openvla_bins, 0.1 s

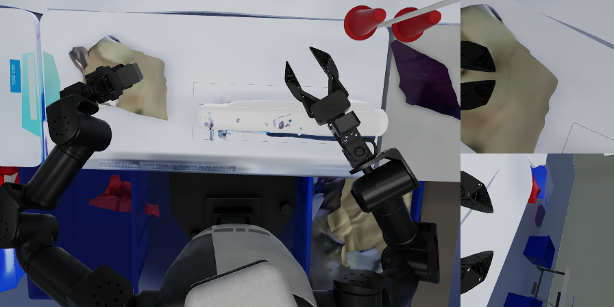R 160 -222 855, -46 -87 15, 85 -49 -19, 56. L -297 -228 1075, 19 -38 90, 37 88 29, 11. Camera 1176, 0 20 -98

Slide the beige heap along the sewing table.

128 128 128 128 128 128 153 128 128 129 128 128 128 0
